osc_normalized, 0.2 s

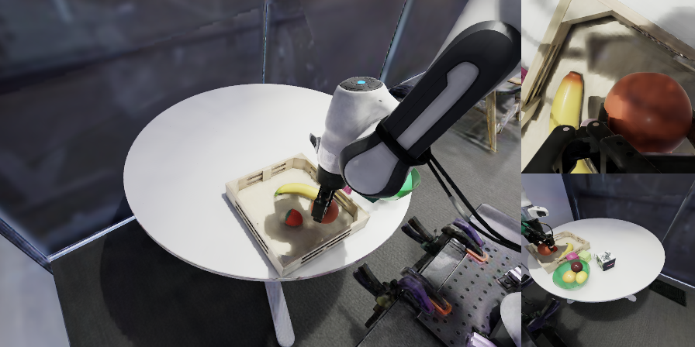R 441 108 71, -1 1 -100, -39 92 1, 68. Camera 217 496 613, 55 -44 -70, -61 -79 2

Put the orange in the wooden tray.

[-0.003, -0.001, -0.049, 0.000, 0.000, 0.000, 0.38]
